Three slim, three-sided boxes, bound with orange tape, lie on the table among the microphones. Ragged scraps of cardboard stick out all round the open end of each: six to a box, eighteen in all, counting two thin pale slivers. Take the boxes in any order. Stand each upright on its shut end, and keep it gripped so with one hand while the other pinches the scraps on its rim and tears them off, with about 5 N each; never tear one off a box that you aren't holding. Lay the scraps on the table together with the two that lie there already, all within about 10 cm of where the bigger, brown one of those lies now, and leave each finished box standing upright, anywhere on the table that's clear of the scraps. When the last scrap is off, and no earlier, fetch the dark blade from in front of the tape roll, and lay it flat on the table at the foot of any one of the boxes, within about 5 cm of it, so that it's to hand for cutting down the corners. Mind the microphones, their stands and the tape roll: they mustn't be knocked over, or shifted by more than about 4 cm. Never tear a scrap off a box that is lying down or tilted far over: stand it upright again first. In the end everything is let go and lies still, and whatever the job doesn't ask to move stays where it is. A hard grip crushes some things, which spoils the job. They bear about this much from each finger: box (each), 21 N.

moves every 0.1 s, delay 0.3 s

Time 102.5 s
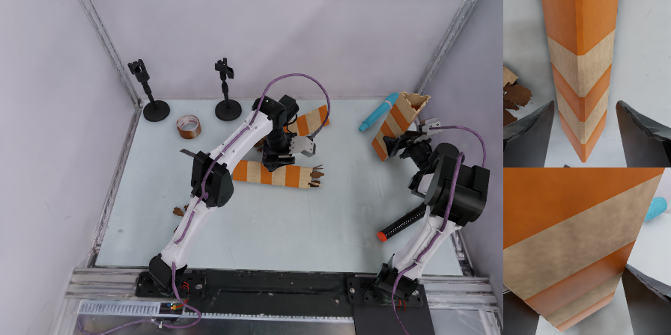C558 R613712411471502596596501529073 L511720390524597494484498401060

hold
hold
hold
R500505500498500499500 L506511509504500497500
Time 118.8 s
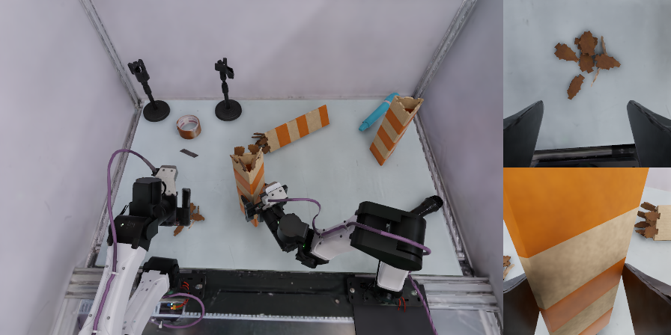C558 R493704358452496587588500548075 L436708344507575566599499490081

R495507508503498500500
R498504505
R500503503
R501505502
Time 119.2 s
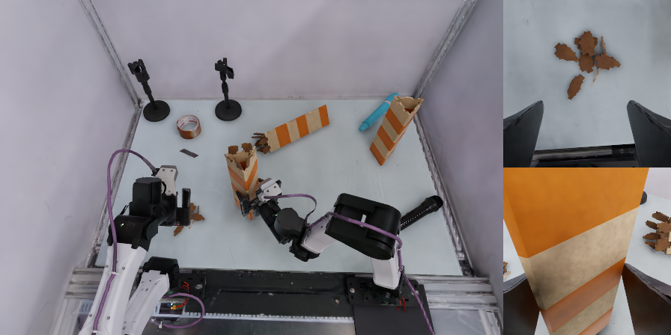C558 R489707363447491584585499553075 L436708344507575566599499490081

R501507502
R501508502
R501508502
R501506502
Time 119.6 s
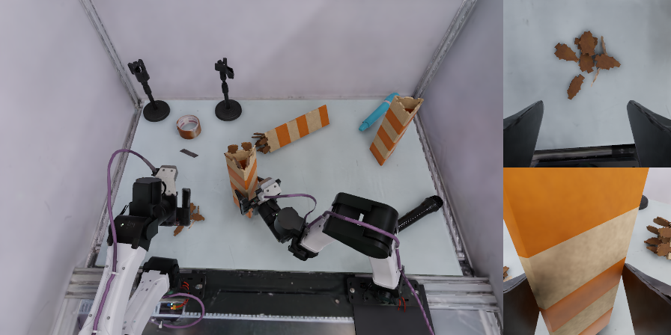C558 R488706364447488584584499554075 L436708344507575566599499490081

R502502502
hold
hold
hold
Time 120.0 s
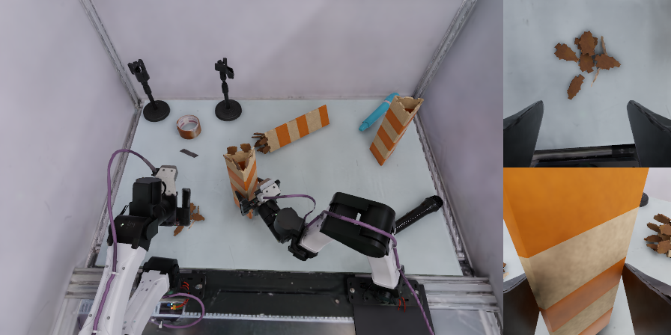C558 R489708364447490584584498554075 L436708344507575566599499490081

hold
R500502499 L508486497498492493494
R500504499 L515473494495483485494
R500508500 L526449496495475477488
R500513500 L533432498495471472488
R500511499500500499514 L536425498494468470488
